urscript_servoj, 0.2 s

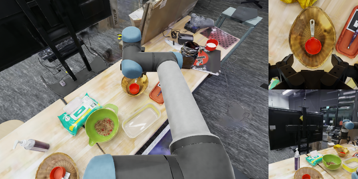R joints -236 -85 100 -111 -91 14, 407 -372 182, 3 -9 -100, -94 -34 0, 85. Camera 146 2 771, 29 -42 -86, -83 -56 0
servoj([-4.1150, -1.4846, 1.7540, -1.9336, -1.5956, 0.2483])
rq_move(0)

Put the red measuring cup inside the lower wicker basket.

halt
